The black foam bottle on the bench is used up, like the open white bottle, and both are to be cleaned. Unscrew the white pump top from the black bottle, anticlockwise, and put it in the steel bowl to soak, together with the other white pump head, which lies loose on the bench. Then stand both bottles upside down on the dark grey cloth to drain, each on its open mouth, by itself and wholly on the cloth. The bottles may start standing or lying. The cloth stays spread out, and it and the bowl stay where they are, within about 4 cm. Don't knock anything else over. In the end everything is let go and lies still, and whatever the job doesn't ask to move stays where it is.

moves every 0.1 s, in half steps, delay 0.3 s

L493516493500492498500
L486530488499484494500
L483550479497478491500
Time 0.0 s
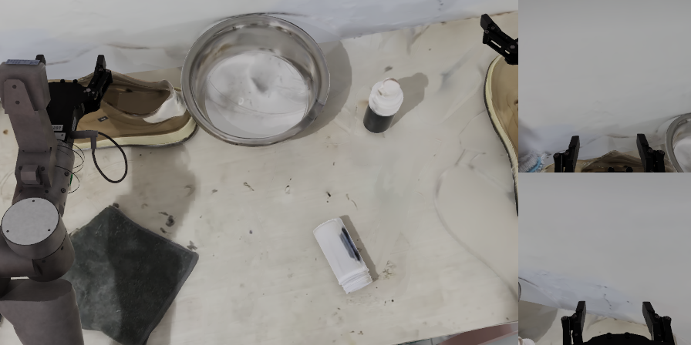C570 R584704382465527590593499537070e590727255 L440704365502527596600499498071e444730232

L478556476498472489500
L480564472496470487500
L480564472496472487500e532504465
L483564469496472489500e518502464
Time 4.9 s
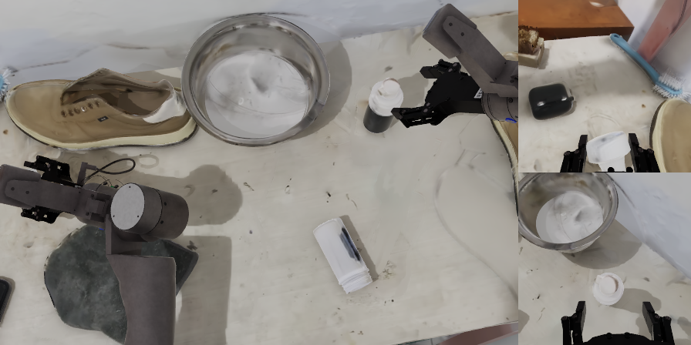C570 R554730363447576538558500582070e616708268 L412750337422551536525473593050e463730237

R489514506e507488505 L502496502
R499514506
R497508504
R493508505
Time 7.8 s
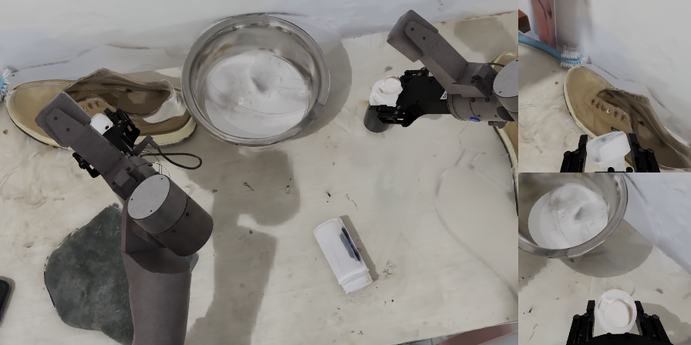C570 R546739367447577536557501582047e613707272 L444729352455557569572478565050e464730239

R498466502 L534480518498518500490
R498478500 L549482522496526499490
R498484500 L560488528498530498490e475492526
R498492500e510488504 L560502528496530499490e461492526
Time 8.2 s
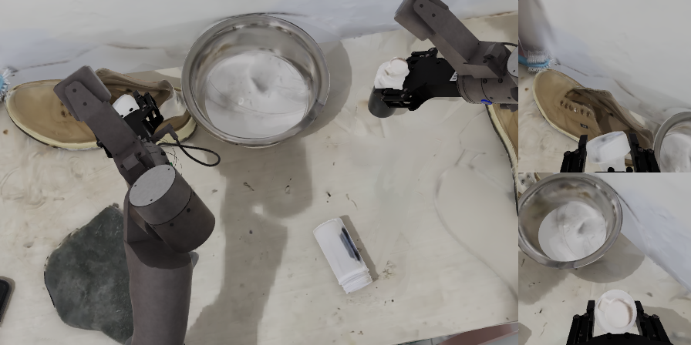C570 R546727367447577537557500582047e614703275 L454724356469559574583478552050e464729243

Re510488502 L556510530495530503490
R504496501 L560514530496530501490
R500496500 L560518528496530499490
L558518528496530499490e446482532
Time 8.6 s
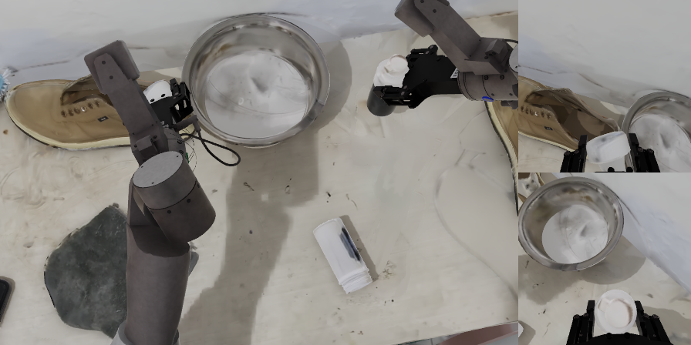C570 R546725367447577536557500582047e615701276 L466723362486561578592478533050e460727248

L558518528496530501490e437476538
L552516529497528504490
L558516528496528501490
L558518528496530501490e458464544
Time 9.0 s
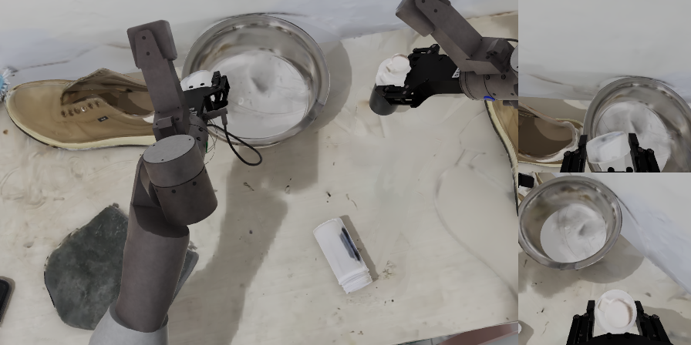C570 R546725367447577537557500582047e616701276 L480726367506564577597477512050e454724253

L558516530496530499490e449456548
L550518531495528503490
L544526528498524502490
L536536526498518502490
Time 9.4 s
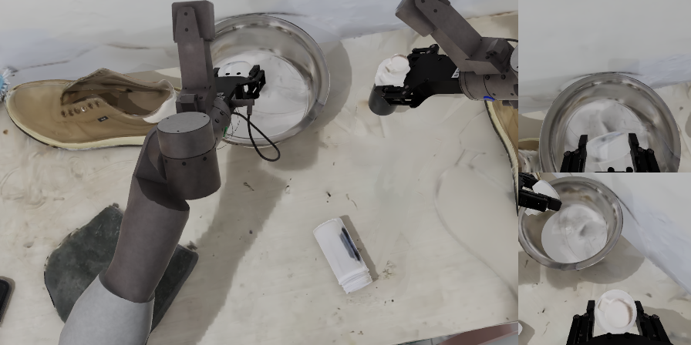C570 R546724367447577536556500583047e616701276 L494729373523565572597476490050e446719261

Re508490501 L519554521498510502490e480474521
Re508490501 L511562518e484482513
R506500503 L500572514
L502570512
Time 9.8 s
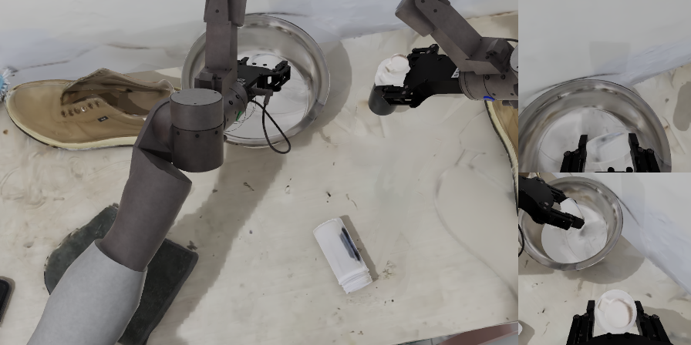C570 R546724367447576536556500583047e616701276 L504734378535566566594475475050e442712268

L500556510
L501542506
L499524504500500502521
L500512502500500502521
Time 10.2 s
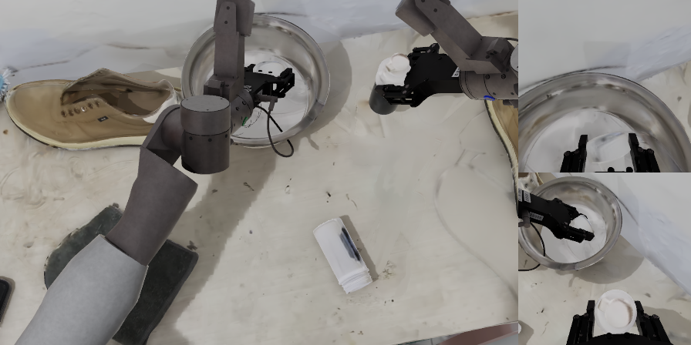C570 R546724367447577537556500583047e617700276 L506747381535566566594476474050e441710270

L498490500500500500518
L497476495
L493454493
L491446490
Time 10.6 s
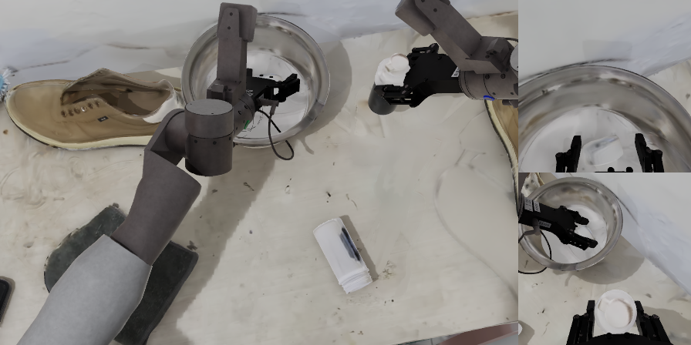C570 R546724367447577536556500583047e617699276 L506751381535567566594477474068e441710270

L493448493
L493464495
L494472497
Re508490501 L494476497
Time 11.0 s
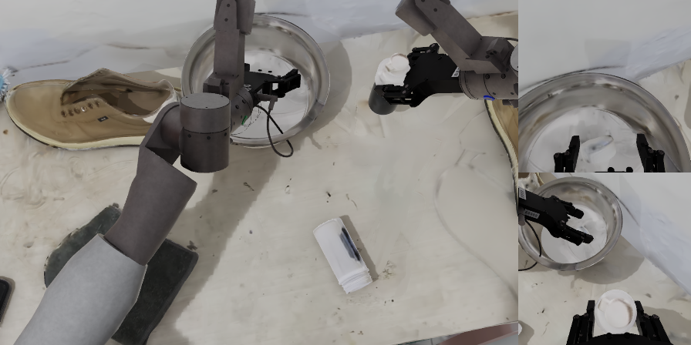C570 R546724367447577536556500583047e617699276 L505742380535567565594476474070e440710270

Re508490501 L494476497
L496480497e485488506
L496484497e483486507
R496500497 L492486501
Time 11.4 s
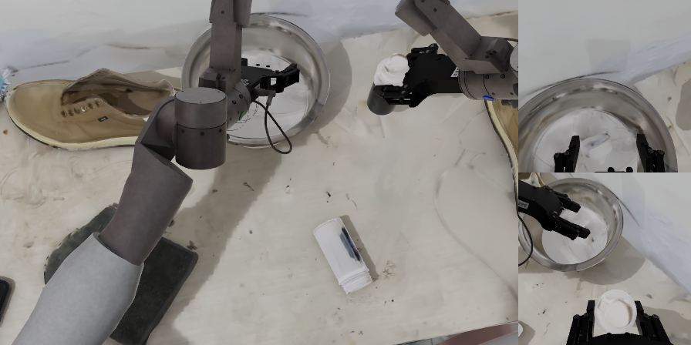C570 R546724367447576536556500583047e618699276 L505736379535567565594476474070e440710270

R496500497 L496488499
L496488497
L496490499
L496496501e489490504
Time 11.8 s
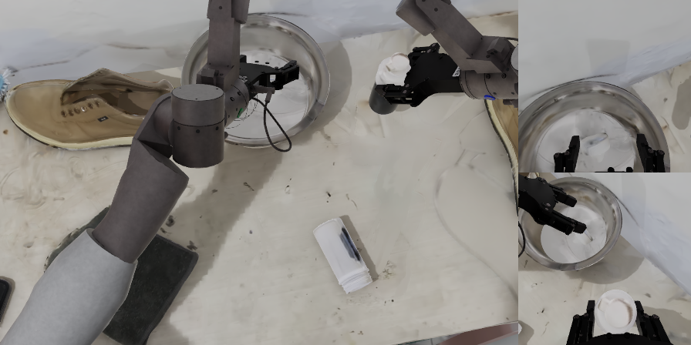C570 R546724367447577536556500583047e618698276 L504733378535567566594476474070e438708271

Le489490504
L494502501
hold
hold
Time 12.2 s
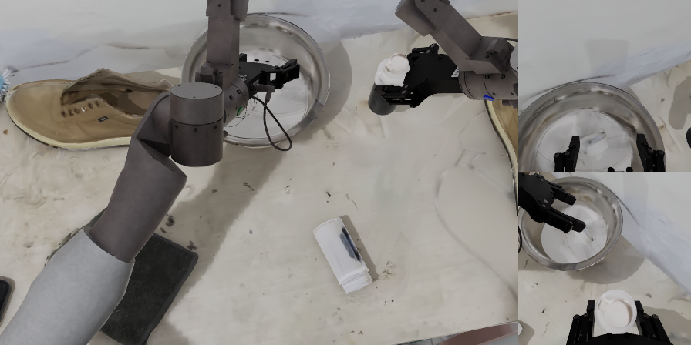C570 R546724367447577536556500583047e618698276 L504731378536567565593476474070e437707271

R487492496503498505490 L494496489498496489500
R473482489507498509490 L490492476497494479500
R458474483510496516490 L486488465499492471500
R451470480511494518490 L483488459498490465500
R449470479511494518490 L481486456496490463500
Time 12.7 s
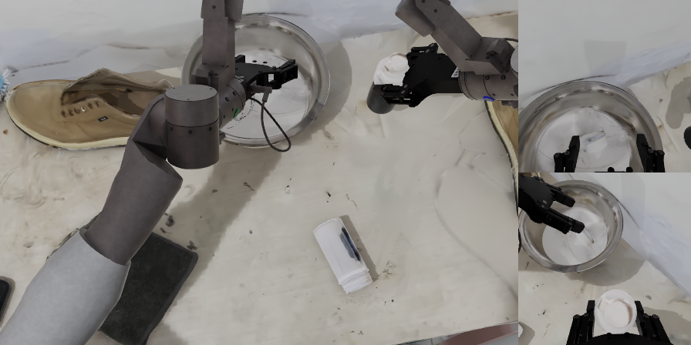C570 R545723367446575538556499583047e618699275 L503730376538565566593471475070e435708269

R447468479511496520490 L479488456496490463500
R447468479511496520490 L477488456496490463500
R447468477511494520490 L473490455496490463500
R447468477511494520490 L470490459496488463500
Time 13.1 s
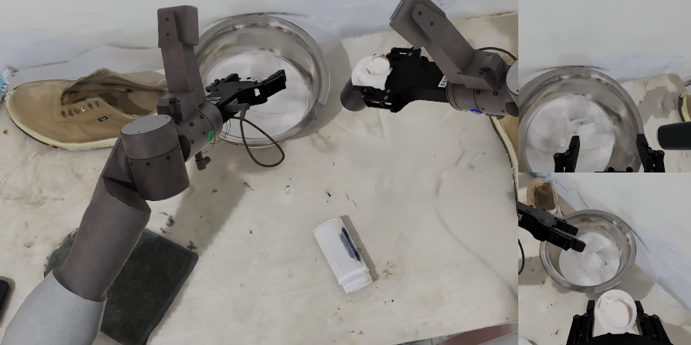C570 R535716363436564542554499584047e615705272 L500727368549556568584449482070e430715258

R447470479513494520490 L468494458496488463500
R445476479513494520490 L468494458496490463500
R445484477511496520490e480528476 L468496458494490464500
R443496474511496520490e479530470 L466496460496490465500
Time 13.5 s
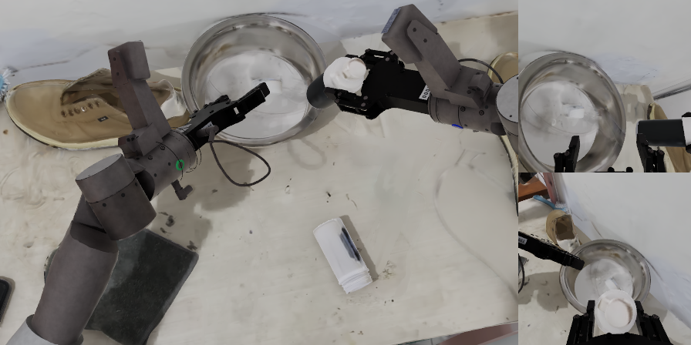C570 R525709360426551545551498586047e611711268 L495724360557542571567427489070e426720244

R443510474511494518490 L464496462496490463500
R440516474509494518490 L463500465494488463500
R440516474509494520490 L466502470496488463500
R445514475509494520490 L475504478496490463500
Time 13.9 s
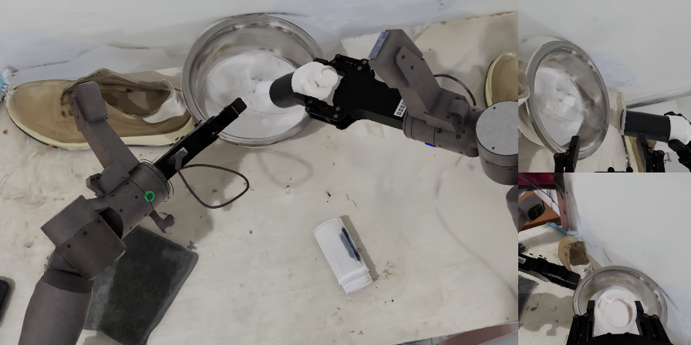C570 R514706356419535547549496587047e606717263 L489721352562527574545411495070e424723230

R455518478507496517490 L480506485494490464500
R472514487504498511490 L487506492495492479500e525510474
R479510490506498511490 L491504492496492477500e529512474
R479504492512496516490 L491498492497492467500
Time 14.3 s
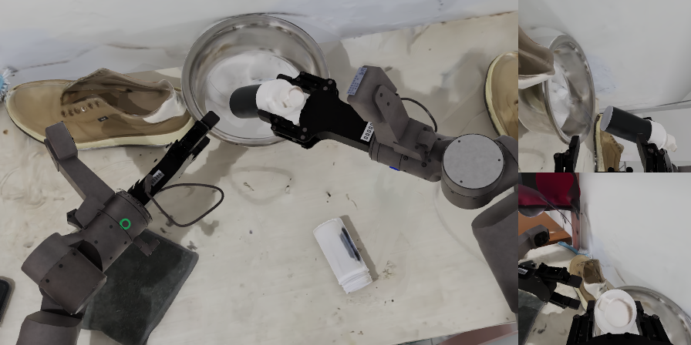C570 R503707351413520546546495589047e601722257 L484720347562512578520402500070e426725218

R477512490509494518490 L489504492496490463500
R481512491509494518490 L487508492494488463500
R483510493509496518490 L487506492494490463500
R483510493509496518490 L489506492496490463500
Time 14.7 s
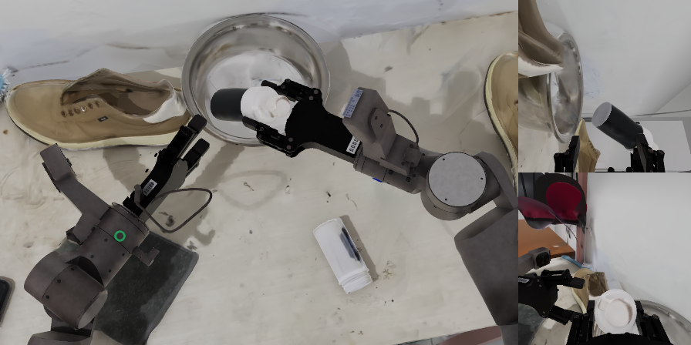C570 R498708349411507544544493589047e598725253 L482719345559501581499400502070e432727212

R489508494504496511490 L493506495498494477500
R489508494504496511490 L493506495495494479500
R487502494510496516490 L489500494497492471500
R489508494504498511490 L495504495498494477500
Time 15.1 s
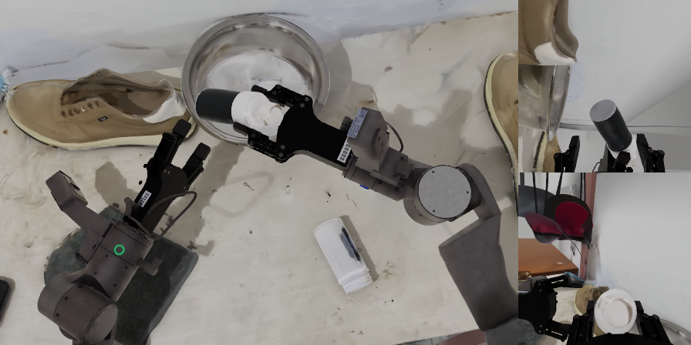C570 R495708348409493542542491590047e594727251 L479720344552489585474404503070e439729207

R490506496503498509490 L495506495497494481500e533504487
R489502494506496511490 L493500495498494477500
R490504496503496507490 L496502497498496486500
R494502499 L498504500
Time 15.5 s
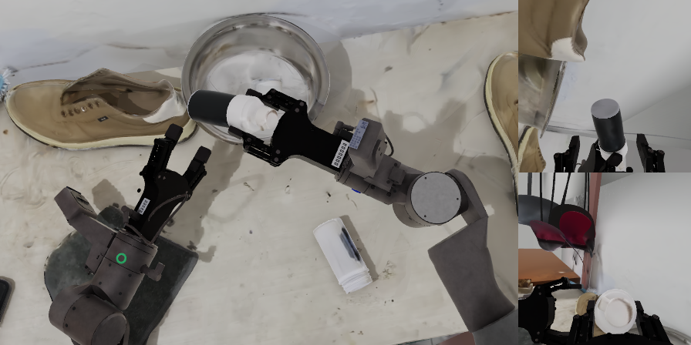C570 R494709347410484540541490590047e592728250 L478720343546482587458409503070e443729204

hold
hold
hold
hold
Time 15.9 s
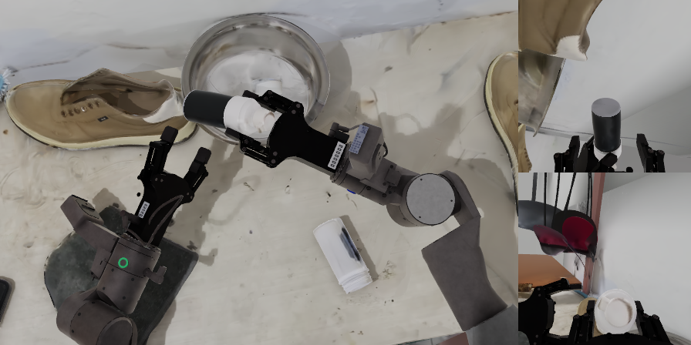C570 R493709347410480538540490591047e590728251 L477720342542480588451413503070e447730203

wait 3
L510496516
L517490531498498500500
L523482544
L523482544
L516486535
L513490529
L514492527
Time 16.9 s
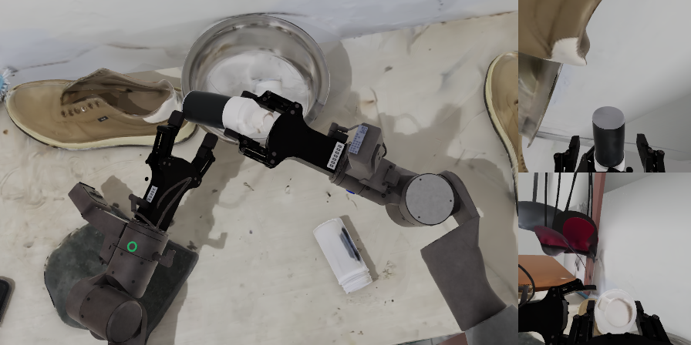C570 R492709347410480538540490591047e590728251 L480718348541481589451413504070e449731208

L511492518e487500520
L506494511e482498511
L505498507
L503498505500500502460
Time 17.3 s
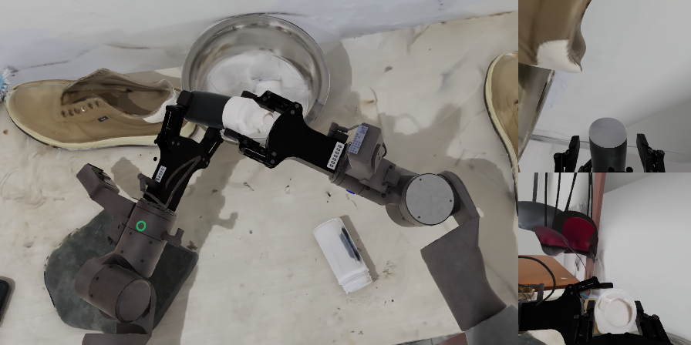C570 R492709347410480538540490591047e590728251 L483717354541480589451413503070e450732214

L502498502500498500460
L502496500500500500460
L502496498500500500460e490498500
R500502500507498497490 L502496498500502502460
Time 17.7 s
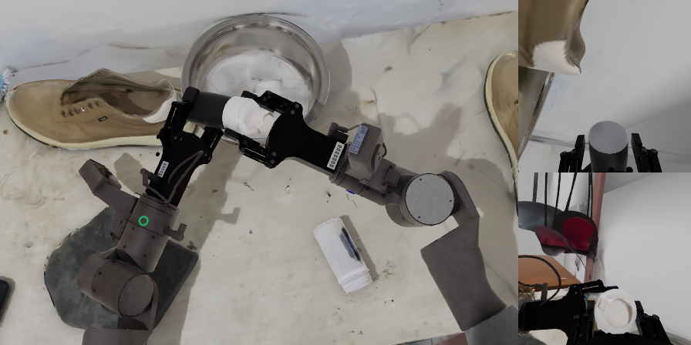C570 R492709347410479538540490591047e590728251 L483717355541481589451413504050e448732215

R500502498513494494490 L502498498497504504460
R500502500522488489490 L502498500491506505490
R500502500527484484490 L502500500489506506490
R500500500531482483490 L502498500489506506490
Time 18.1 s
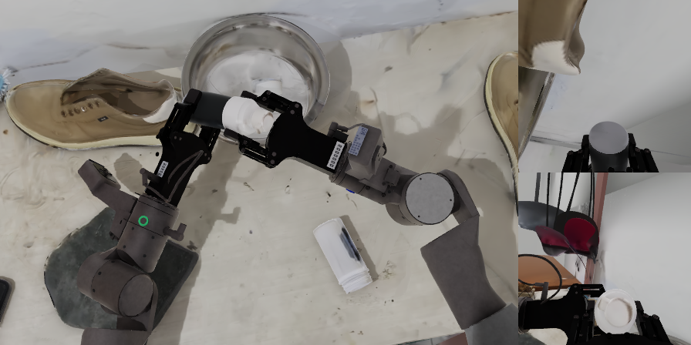C570 R492709347409479536539487591047e590728252 L483717355541482589452412504043e447732215

R500500500531482483490 L502498500487508506490
R500500500531482483490 L500498500487508508490e504502513
R500500500531482483490 L500498500488508508490e510502514
R500500502531482485490 L500498500489506506490
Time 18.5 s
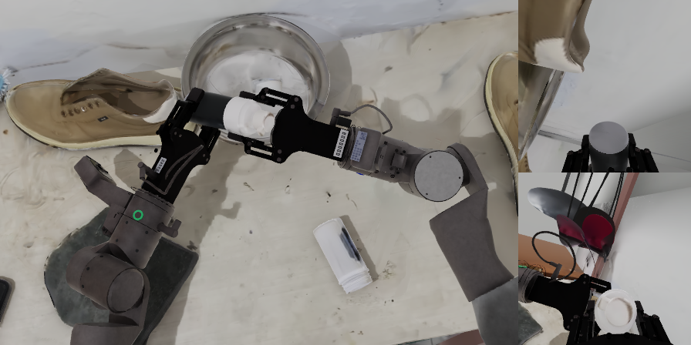C570 R493709346404482521526465590047e592725260 L484717355546491588455412514043e445731217

R500498502533482485490 L498498500489506506490
R500498502531484483490 L500498500489508506490
R502498502531484483490 L500496500487508506490e510502524
R504496501533482485490 L500496500487508506490e520502526
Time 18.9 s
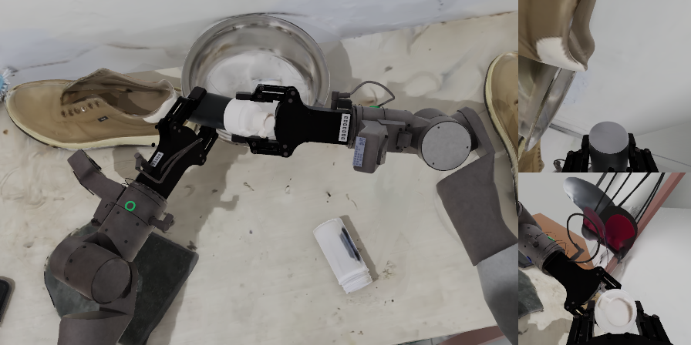C570 R493709345401491504509443582047e592720270 L484718355551502586461411525043e445731220

R504494503531484485490 L500494502489506506490
R501496504531484485490e510454548 L497496504489506506490
R502496502531482485490e514448549 L498496502489506506490
R504498503531482483490 L498498502489506506490e513498531
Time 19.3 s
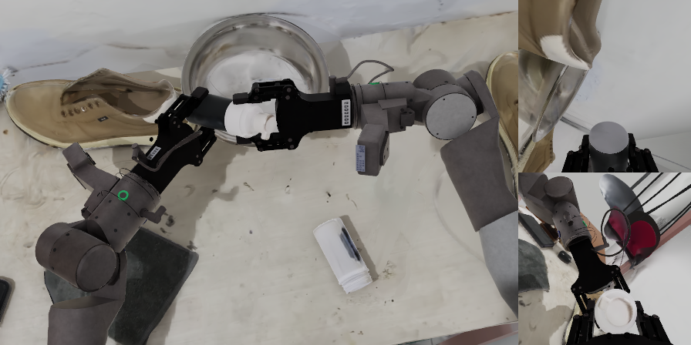C570 R493710345400503491492426566047e591713279 L484718355556513582467413536043e446731224

R504498503531484485490 L500498502487508506490e521500534
R504494503526486488490 L500496502489506504490
R506492501522488489490e517454529 L498494502493504503490
R510492500515494492490e531456521 L498496502496502501490
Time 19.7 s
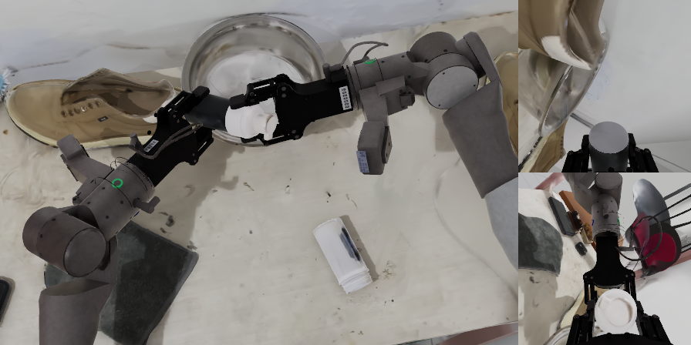C570 R493710344404517480475415546047e592705287 L484718354559523577474415546043e446731229

R514494498507496495490 L500500500e508500512
R511498498 Le509500506
R504498501
hold
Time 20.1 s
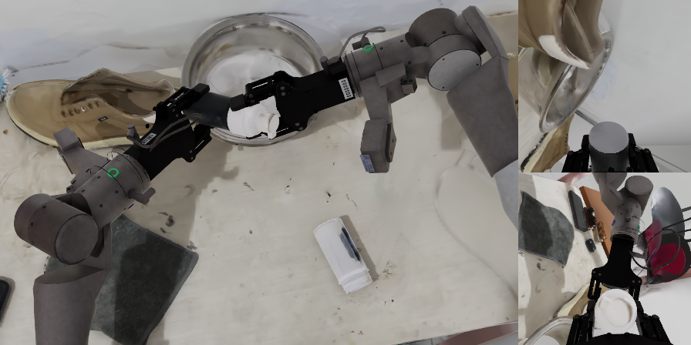C570 R494709344407526476467411532047e594698292 L484718355561528575477417550043e447731233

hold
R504500503
R504500503
hold
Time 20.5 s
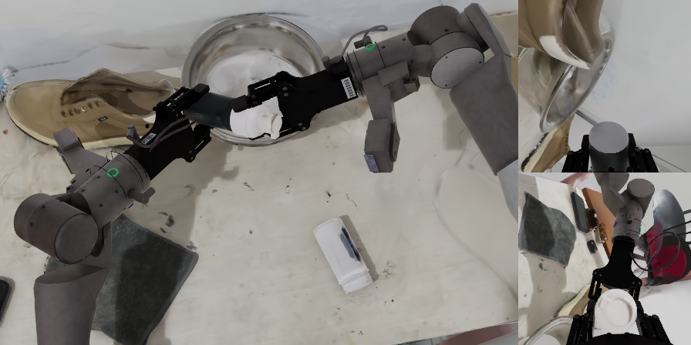C570 R495708343407527475466411531047e595697292 L484718355561528574476417550043e447731233

hold
L493504505
R504500501 L485510508
L474512510500502502490
R504498503500502500490e516484503 L470514511
R502496514501506492490e517474509 L471514505503500509490e500500502
R500498524503508484490 L474508498506498513490e505502495
R494492537501512480490 L478502488510500516490
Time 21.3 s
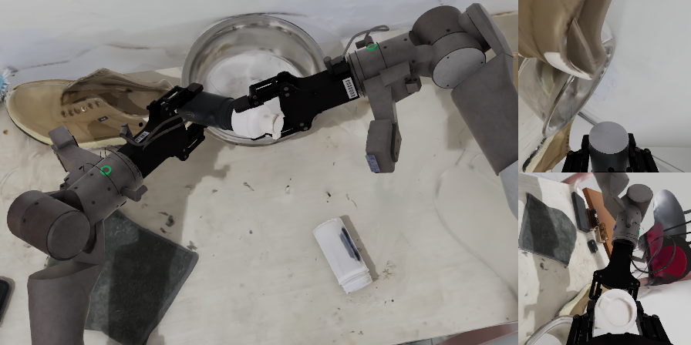C570 R495708344407526476467411531047e596696292 L481720356561528574477417551043e446730234

R494498550501516472490 L479502482511500518490
R490512547501518470490 L479502482511500520490
R489528541501520470490e495466517 L481502481511500520490
R491546531501518468490e496472513 L481500481511500520490
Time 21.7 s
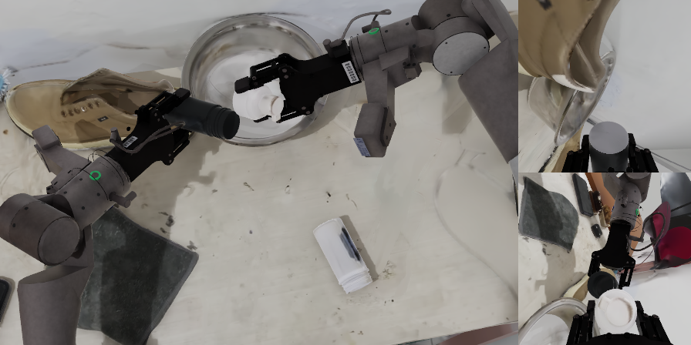C570 R496708351409538484458416535047e597691295 L476722355558531575486413547043e445730232

R497558528502518466490 L483502481511500520490
R492560525501518470490 L481502481511500520490e502502474
R488562520501518470490 L481502479511500520490e502502474
R487562518501516472490 L481500481511500520490
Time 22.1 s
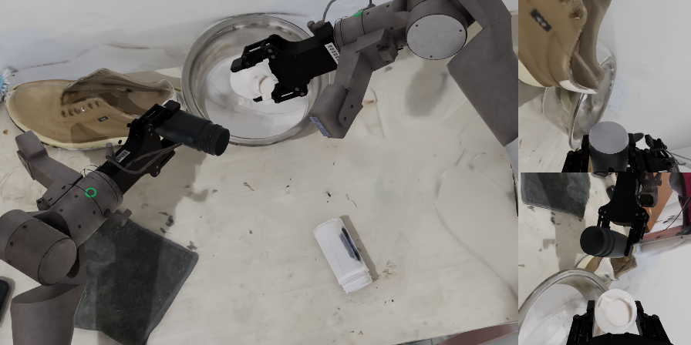C570 R496715361419559498446427543047e595685298 L472723351554534577499409540043e442731227

R486562514500514474490 L481502481511500520490
R483566507500512476490 L481502481511500520490
R480568501500510478490 L483502479511500520490
R478570498499510482490 L481502481511500520490
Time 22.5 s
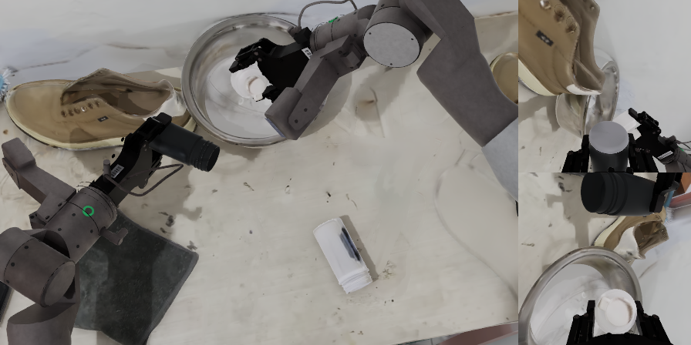C570 R495728367434575510439440551047e591684300 L468724347548535580513407533043e442731221

R478570498499510484490 L481502481511502520490
R480566497498508486490e463502504 L481502479511502520490
R481560495500504490490e465502502 L481502479509500520490
R486542498 L483504479509500520490
